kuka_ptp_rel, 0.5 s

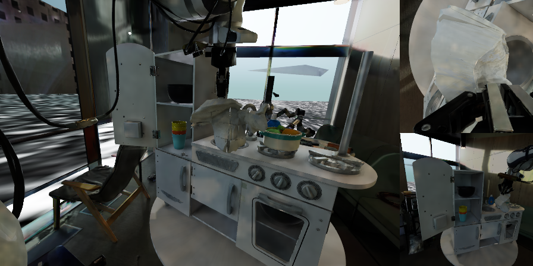R joints 1 -17 -12 -112 4 110 58, 527 -96 630, 25 9 -96, 91 30 27, 11. Camera 20 -301 660, 85 47 -24, 49 -87 3

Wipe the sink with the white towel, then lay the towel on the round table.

PTP_REL {A1 -2.86, A2 -4.81, A3 3.94, A4 -17.03, A5 -2.70, A6 9.48, A7 13.02}
GRIP(0.0)
